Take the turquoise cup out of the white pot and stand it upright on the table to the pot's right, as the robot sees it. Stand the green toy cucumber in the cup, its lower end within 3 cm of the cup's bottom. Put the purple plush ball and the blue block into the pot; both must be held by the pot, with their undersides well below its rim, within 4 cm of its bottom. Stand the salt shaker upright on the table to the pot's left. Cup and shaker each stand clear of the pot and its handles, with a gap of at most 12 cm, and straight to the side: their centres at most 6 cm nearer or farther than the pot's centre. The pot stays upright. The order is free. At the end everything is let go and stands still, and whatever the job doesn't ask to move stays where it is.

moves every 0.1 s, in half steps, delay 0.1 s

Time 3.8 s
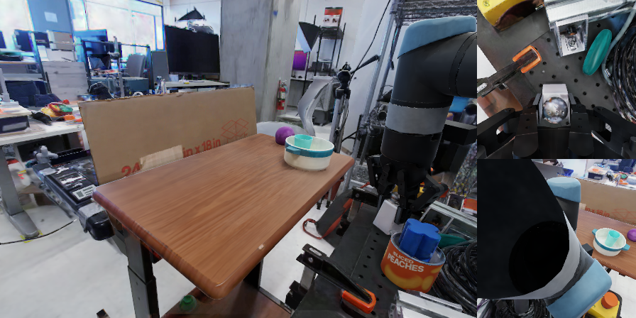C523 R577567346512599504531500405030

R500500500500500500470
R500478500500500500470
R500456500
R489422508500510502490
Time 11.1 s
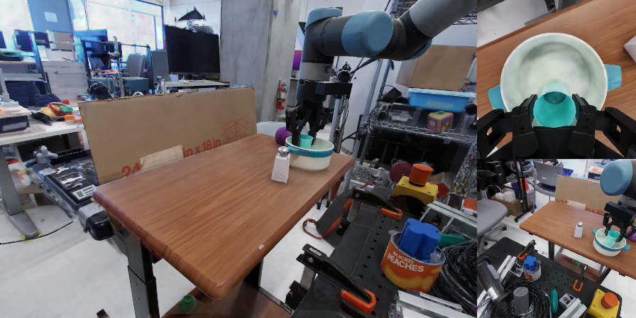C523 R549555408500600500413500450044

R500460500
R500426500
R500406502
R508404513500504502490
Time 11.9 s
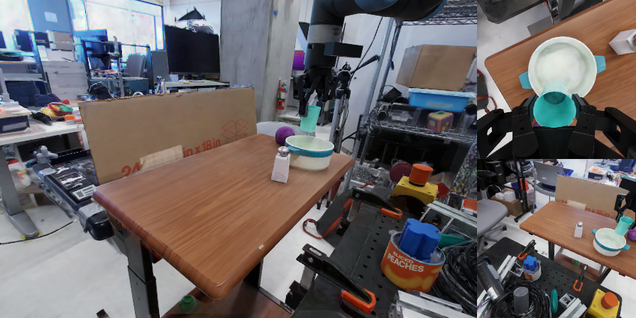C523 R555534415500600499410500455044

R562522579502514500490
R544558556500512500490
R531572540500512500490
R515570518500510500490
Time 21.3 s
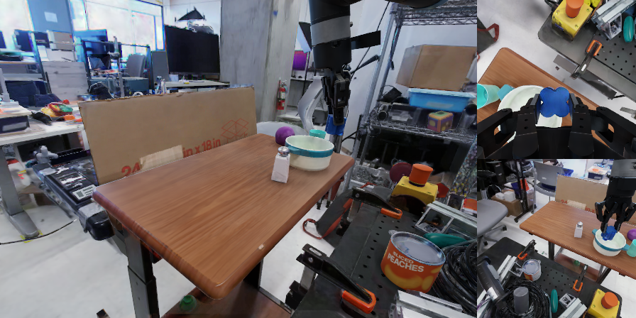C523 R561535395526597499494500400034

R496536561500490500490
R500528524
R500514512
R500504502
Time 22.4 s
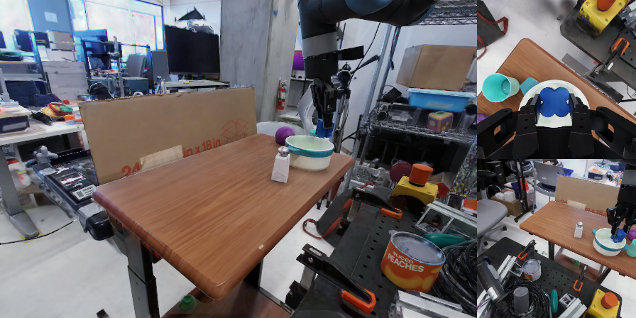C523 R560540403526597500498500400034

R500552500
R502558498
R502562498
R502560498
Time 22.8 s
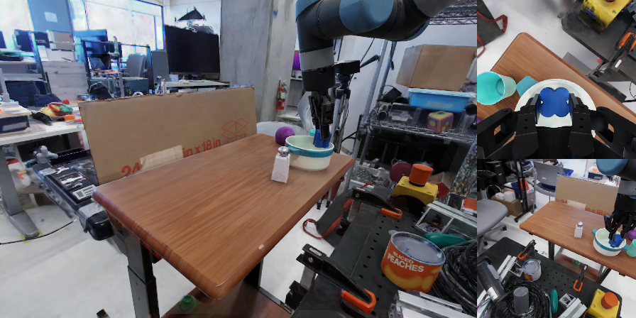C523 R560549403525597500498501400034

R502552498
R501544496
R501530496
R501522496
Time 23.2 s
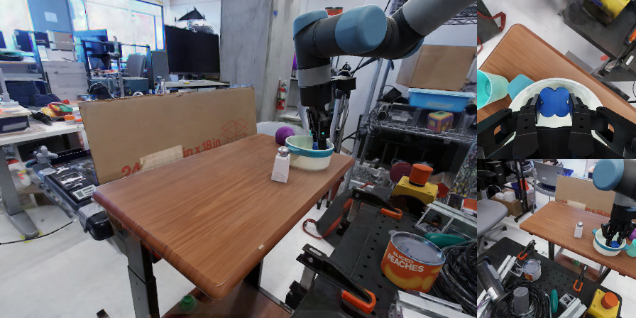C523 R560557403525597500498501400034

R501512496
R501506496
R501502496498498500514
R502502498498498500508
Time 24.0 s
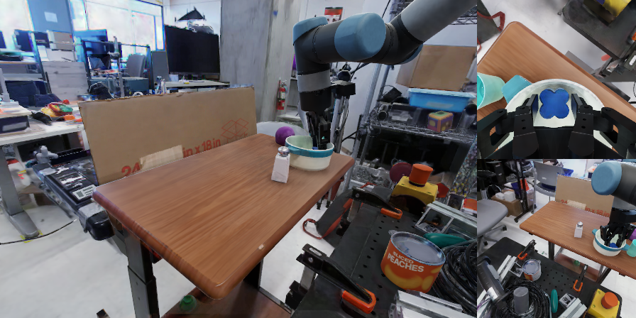C523 R560558403526597500499500400042

hold
hold
R498478498
R498456498
R497434507501498504540
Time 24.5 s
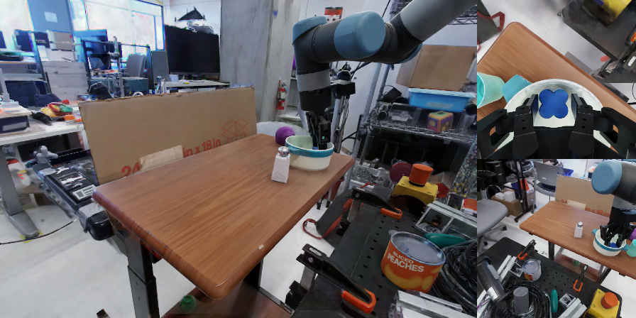C523 R560555403526596499499499400042

R494428515501494506540
R480438550500484512540
R467452582499478516528
R453474619498472523516
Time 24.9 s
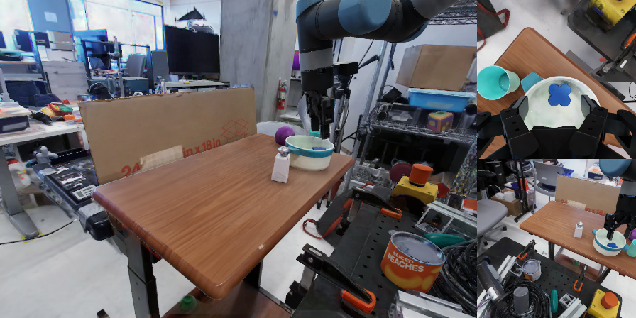C523 R557545410520598501507499400078

R451486632496470525500
R451502632496468523500
R453510623496470523500
R466522589497476517500
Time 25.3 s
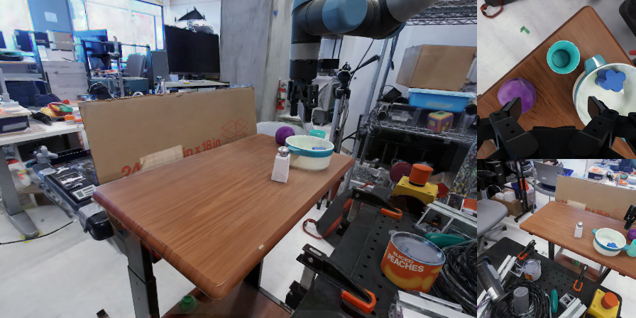C523 R548544433506600501526500403082

R479528560496484513500
R494520523499492504500
R498510512
hold
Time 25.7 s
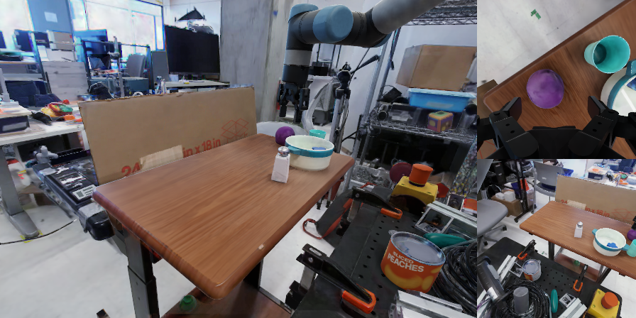C523 R545548440500600500533500406082

hold
hold
R499500508500474500500
R497500517500450500500
R495506521500436500500
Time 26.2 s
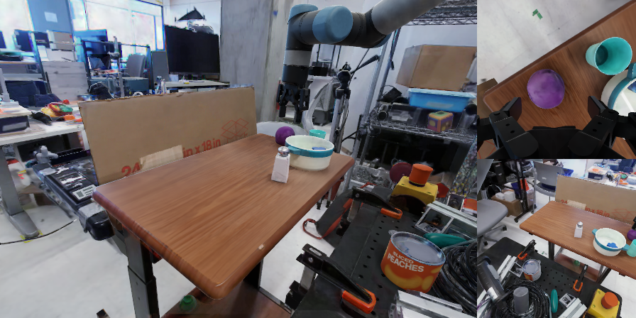C523 R545548441500600500546500411082

R495512519498444500500
R498532512498468500500
R499548508500486500500
R502558502
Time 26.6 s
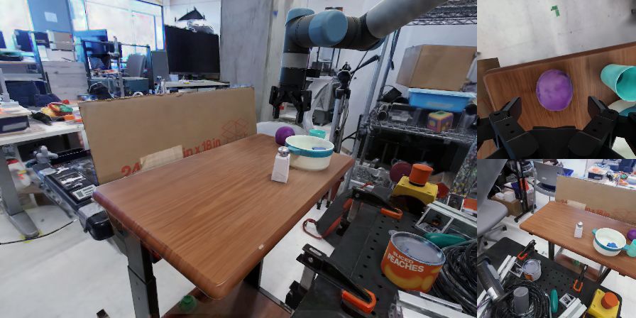C523 R544552444500600500566500425082

R502558500
R502544498
R502534500
R502518500
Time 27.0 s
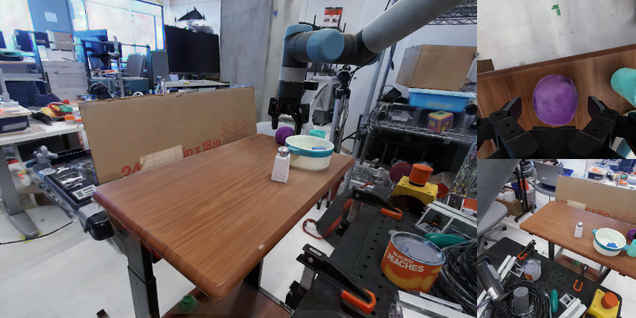C523 R544559444500600501566501425082

R502512500
R502504498498500500460
R502504498498500500460
R502502498498500500460
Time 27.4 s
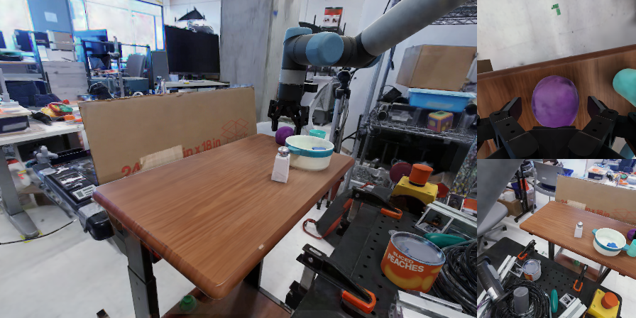C523 R544560444500600500566500425067

R500502500500502500460
R500500500500502500460
R500500500500500500460
R500500500500500500460
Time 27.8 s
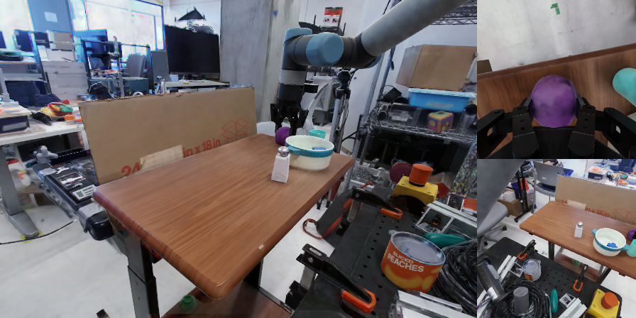C523 R544561444500600500566500425046

R500500500500500500460
R500478500
R500456500
R501416492500516500490
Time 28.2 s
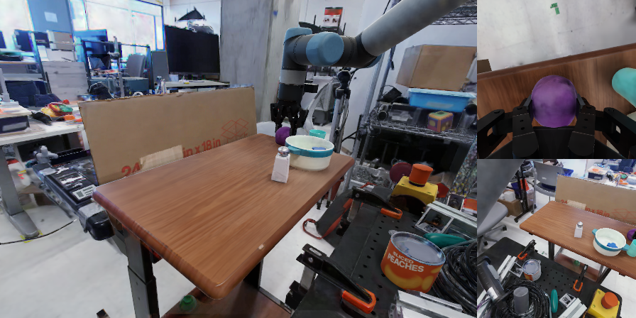C523 R544558443500600499566499425046

R501390482502534500490
R503388447502550500490
R504402416502552502490
R506438379502556502490
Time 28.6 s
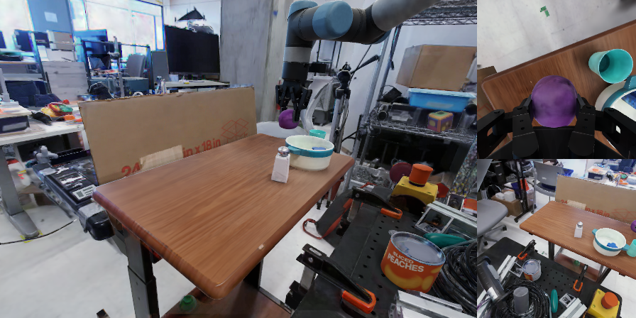C523 R545542435500600499545499411046

R506460365502558502490
R506486361502556500490
R507494369502552500490
R504506404502540500490
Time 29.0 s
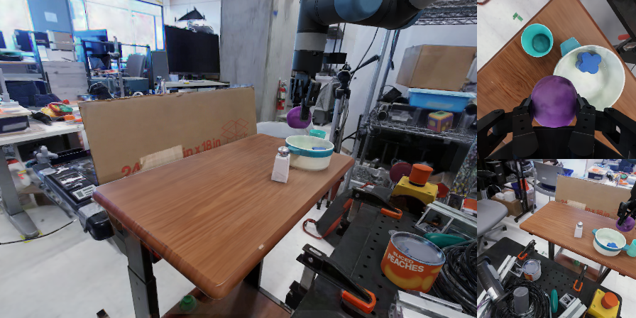C523 R547539412500600499511499401046

R501512433502530500490
R497506472502514502490
R498498486
R498490500
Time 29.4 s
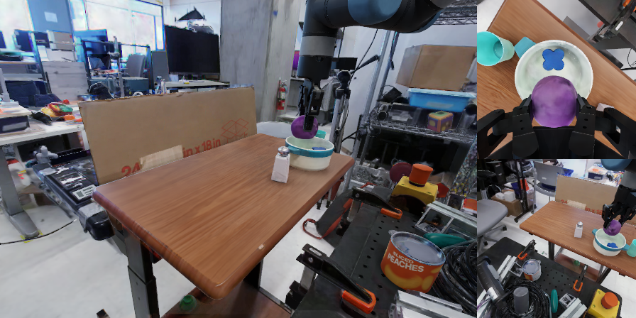C523 R547542403500600499498499400046

R498490500
R498490500
R498492500
R498494500
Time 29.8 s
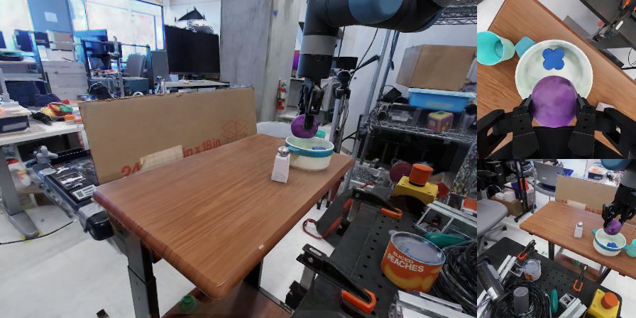C523 R547541403500600500498500400046

hold
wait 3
R498520498500496500490
R496540499
R498560498
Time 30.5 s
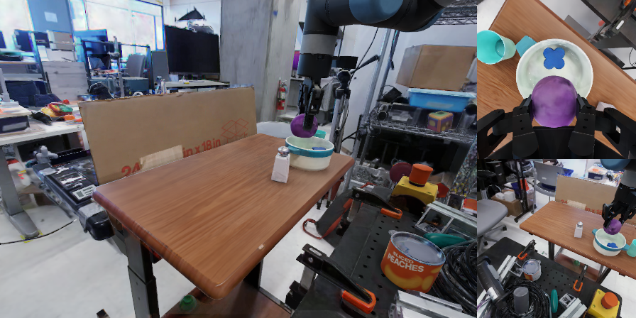C523 R547543403499600501500501400046

R500564500
R502560498
R500554498
R502540498
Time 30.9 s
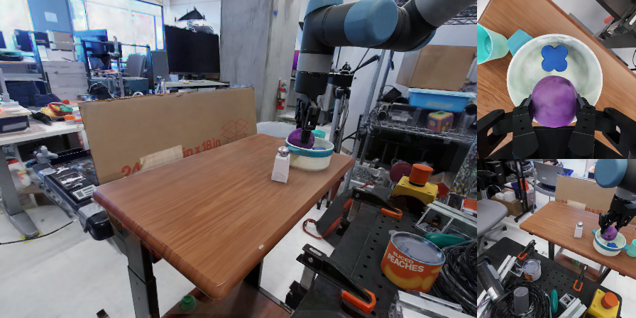C523 R546552403499600501500501400046

R502532500
R502518498
R502514498
R502510498498498498514
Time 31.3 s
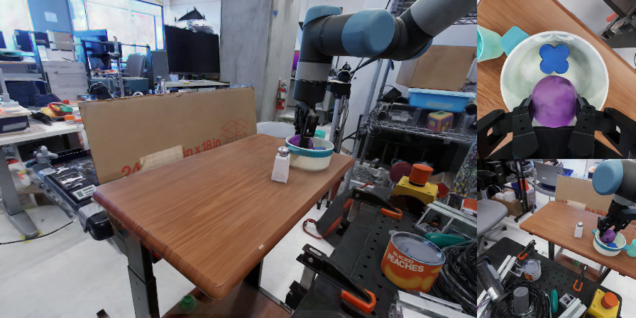C523 R546555403499600501500501400046

R502508500498498498514
R502508500498498498514
R502506500500500500510
hold
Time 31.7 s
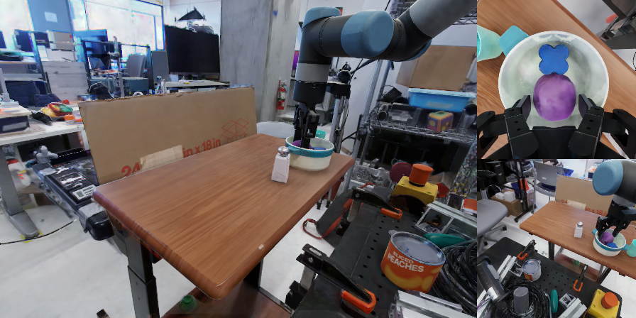C523 R546556403500600500501500400060

hold
hold
hold
R500480500
R500460500
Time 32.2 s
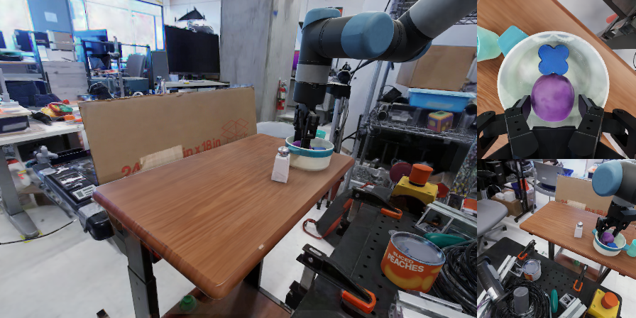C523 R547556403500600500501500400060

R508444489499502494468
R515444477498504488468
R535450440498508476468
R549458413499510470483
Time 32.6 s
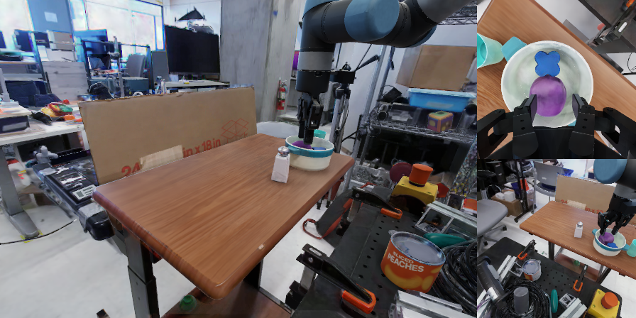C523 R549548399507600498499498400031

R564470386498510464500
R567478379498510464500
R569486375496510462500
R570490373498512462500
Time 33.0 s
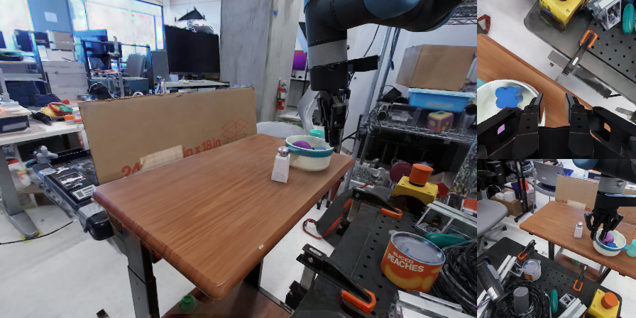C523 R562544378529595495491497400028

R571496375496512462500
R570502373498512462500
R567520377496510462500
R565534380498510462500
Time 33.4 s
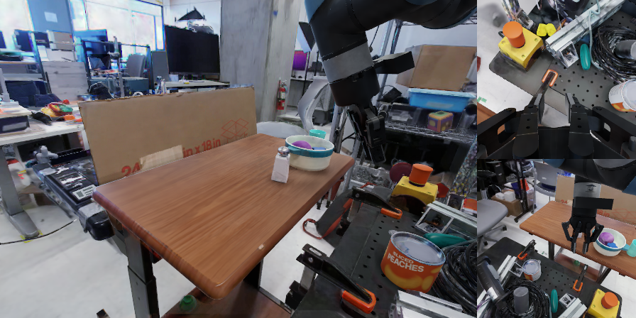C523 R574545355551585489483497401028

R553558404496510464500
R541572426497510468500
R522570462498506476500
R511554480499504484500
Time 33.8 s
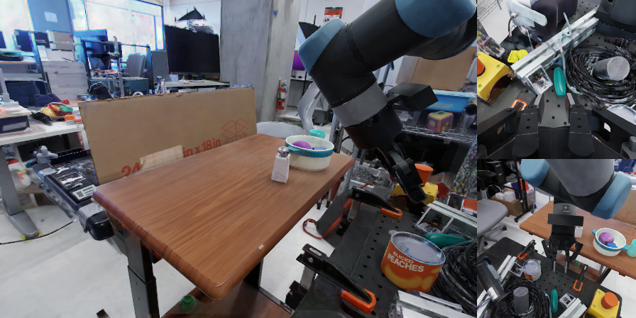C523 R582557341566573484477499403028

R503528495499502492500
R499512496
hold
hold
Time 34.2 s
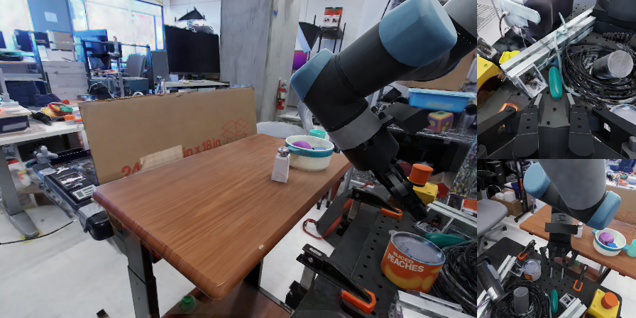C523 R583560340569571483476499403028

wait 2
R510514500490498502500
R522528498479494506500
R532540495481496505500
R533542491490498504500
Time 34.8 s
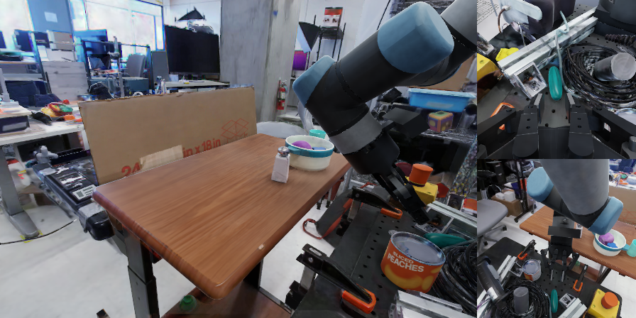C523 R586564340567570478479490403028

R531540489
R529538491
R521528492
R517522495
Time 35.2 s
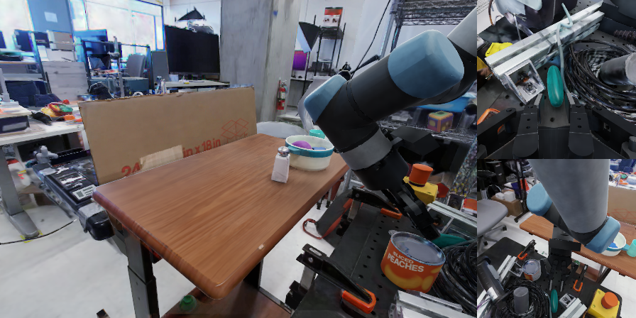C523 R590571339567571478478490403028

R510510496
R506504499
R502500500500500498472
R502500500500500498472
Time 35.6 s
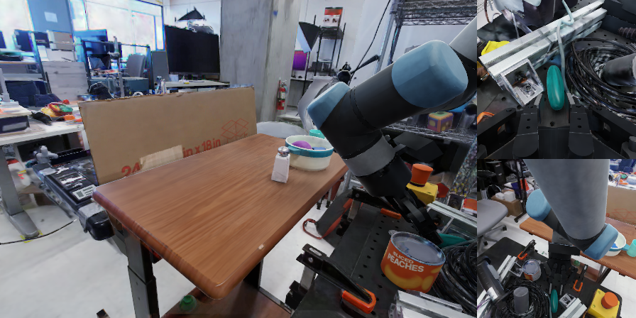C523 R591572338567571477478490403028

R502500500500500500472
R502500500500500500481
R502500500500500500481
R500500500500500500481
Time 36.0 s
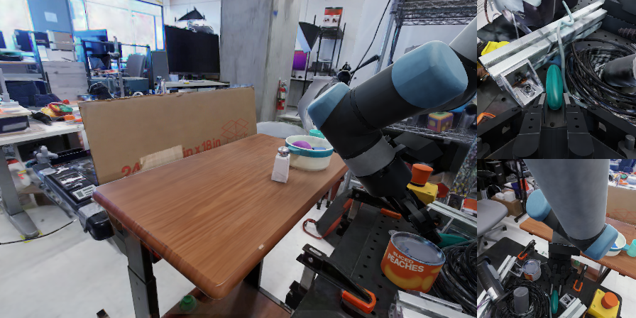C523 R592572338567570477478490403019

hold
R500478500
R500456500
R498418502515512506490
R497398507530526511490
